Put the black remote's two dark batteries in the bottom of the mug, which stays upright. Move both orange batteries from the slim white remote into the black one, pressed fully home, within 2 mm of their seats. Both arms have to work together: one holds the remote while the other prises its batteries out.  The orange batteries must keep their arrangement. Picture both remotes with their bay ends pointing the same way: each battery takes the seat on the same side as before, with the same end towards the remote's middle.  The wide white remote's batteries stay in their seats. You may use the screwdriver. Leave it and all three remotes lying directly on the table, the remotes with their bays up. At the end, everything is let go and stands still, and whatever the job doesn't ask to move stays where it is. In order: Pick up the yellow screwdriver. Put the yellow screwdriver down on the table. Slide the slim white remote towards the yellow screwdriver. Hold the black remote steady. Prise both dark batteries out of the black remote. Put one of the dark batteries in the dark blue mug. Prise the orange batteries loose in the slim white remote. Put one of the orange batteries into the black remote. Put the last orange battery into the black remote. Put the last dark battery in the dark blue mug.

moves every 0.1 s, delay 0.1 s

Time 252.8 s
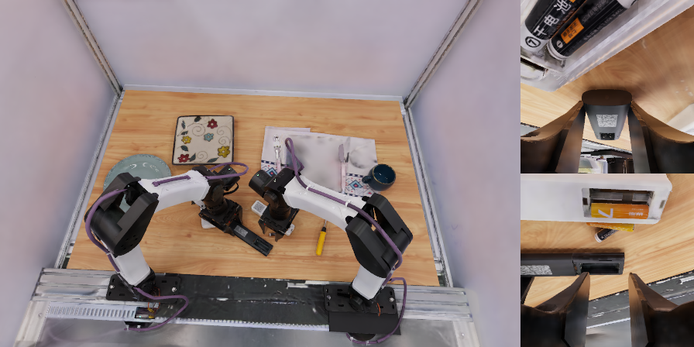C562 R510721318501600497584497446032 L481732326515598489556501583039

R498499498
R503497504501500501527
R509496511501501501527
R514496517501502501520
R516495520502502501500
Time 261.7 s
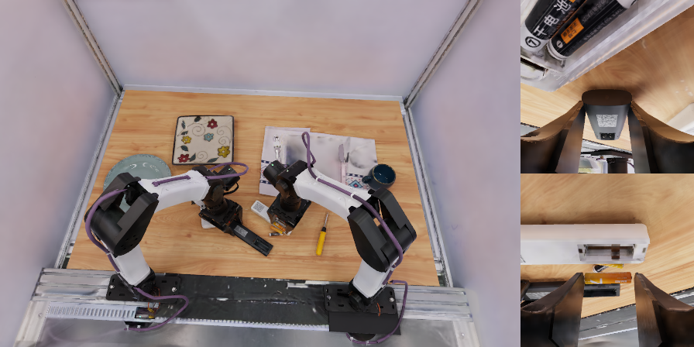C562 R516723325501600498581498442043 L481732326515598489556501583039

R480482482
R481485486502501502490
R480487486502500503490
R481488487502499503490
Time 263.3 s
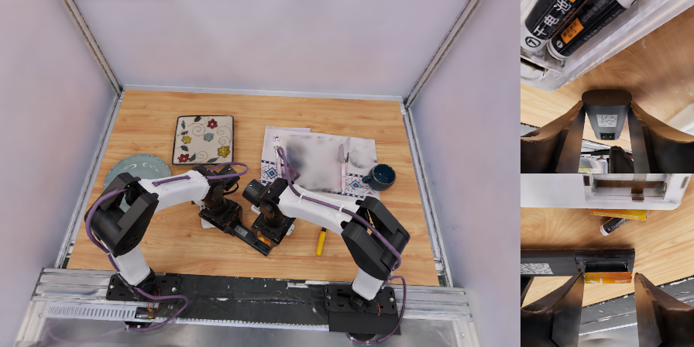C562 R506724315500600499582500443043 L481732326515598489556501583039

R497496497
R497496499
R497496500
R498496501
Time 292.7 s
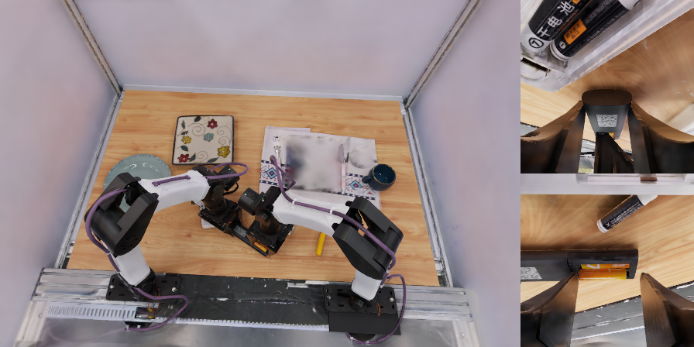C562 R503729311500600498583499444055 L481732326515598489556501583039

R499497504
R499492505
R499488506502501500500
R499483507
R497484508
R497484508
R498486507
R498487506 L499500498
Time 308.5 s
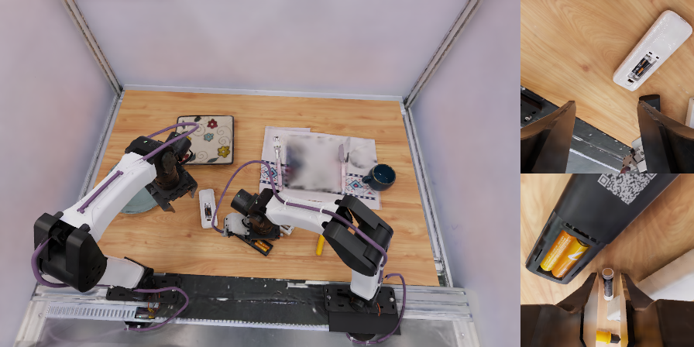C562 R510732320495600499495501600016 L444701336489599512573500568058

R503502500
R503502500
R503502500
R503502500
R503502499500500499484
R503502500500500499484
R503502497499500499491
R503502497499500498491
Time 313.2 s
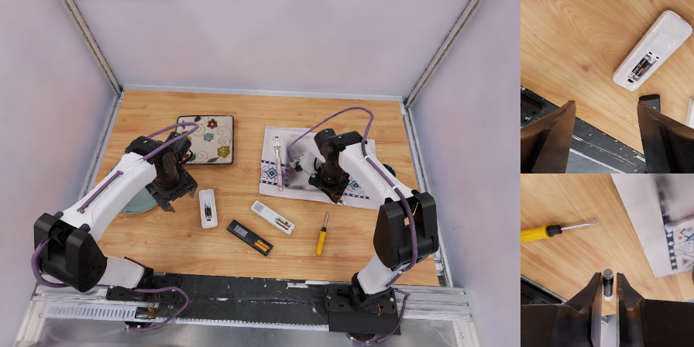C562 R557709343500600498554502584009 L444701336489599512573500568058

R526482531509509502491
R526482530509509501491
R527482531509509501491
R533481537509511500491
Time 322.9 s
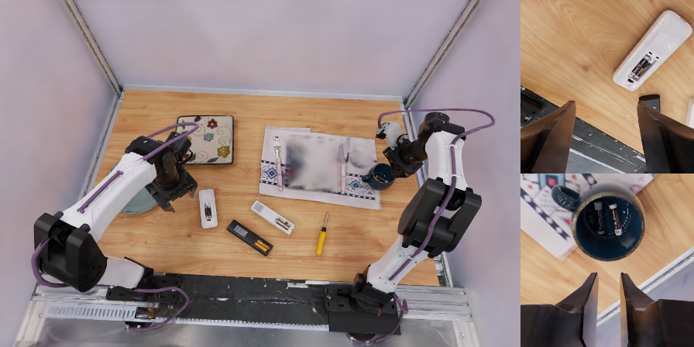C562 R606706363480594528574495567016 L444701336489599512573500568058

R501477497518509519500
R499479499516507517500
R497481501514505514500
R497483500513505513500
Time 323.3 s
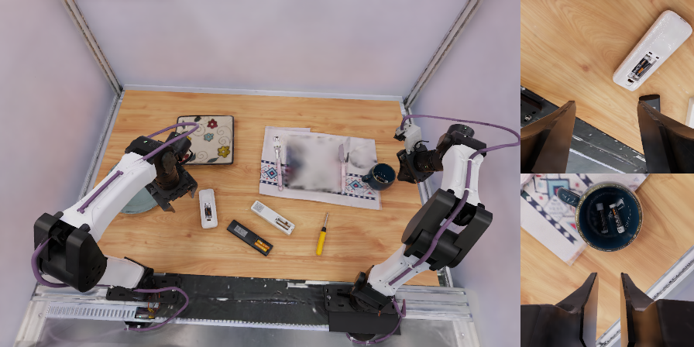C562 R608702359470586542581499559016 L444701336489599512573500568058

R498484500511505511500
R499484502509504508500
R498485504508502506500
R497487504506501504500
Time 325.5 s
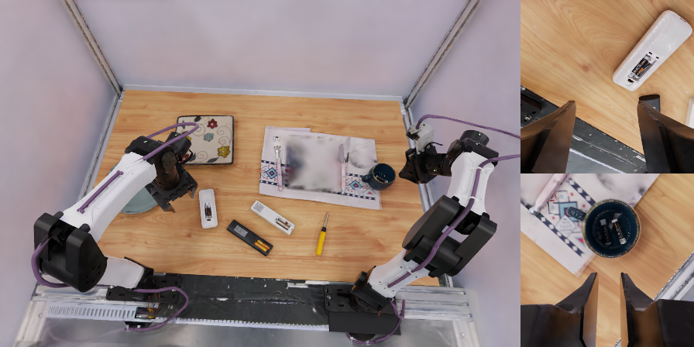C562 R607698360463577552583502555016 L444701336489599512573500568058

hold
hold
hold
hold
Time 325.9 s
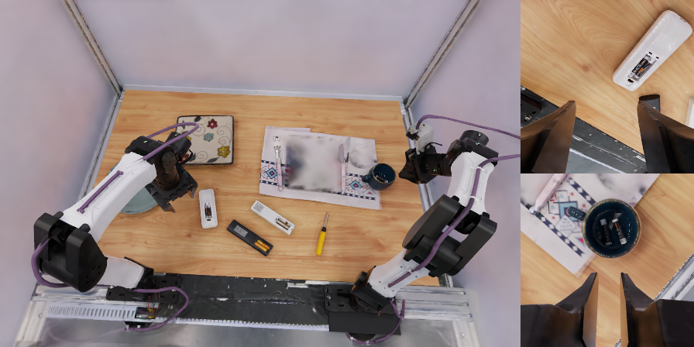C562 R607698360463577552583503555016 L444701336489599512573500568058

done
